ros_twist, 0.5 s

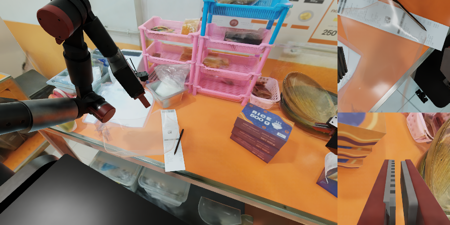R 613 -261 202, 62 41 -67, 78 -29 55, 4. L 433 292 252, 23 -28 -93, -64 -77 7, 70. Base. Head 27 46. Camera 99 25 608, 62 32 -72, 45 -89 0

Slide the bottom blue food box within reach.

right_twist: {linear: {x: 0.004, y: 0.008, z: -0.154}, angular: {x: -0.03, y: 0.02, z: 0.00}}
right_gripper: {position: 0.003}
left_twist: {linear: {x: 0.000, y: 0.000, z: 0.000}, angular: {x: 0.00, y: 0.00, z: 0.00}}
left_gripper: {position: 0.070}
cmd_vel: {linear: {x: 0.000, y: 0.000}, angular: {z: 0.000}}
head: {pan: 0.00, tilt: 0.00}
